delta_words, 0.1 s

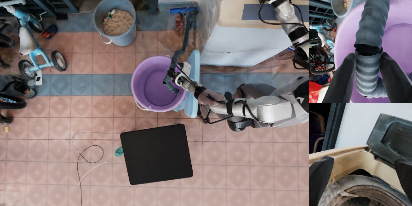R 406 797 556, -53 -16 83, 83 -31 47, 83. L 29 1046 210, -51 72 46, 70 67 -27, 30. Camera 1704, -6 100 5, 100 6 0

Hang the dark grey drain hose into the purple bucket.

R right 0 L right 20 down 14 away 1 cw 2 tipright 3 close 29
